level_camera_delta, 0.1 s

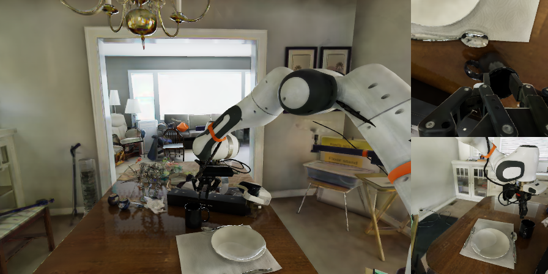R -15 442 914, -17 98 7, -94 -14 -30, 33. Camera 611, 0 18 98, 100 1 0

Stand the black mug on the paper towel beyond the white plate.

R424522533513509487501
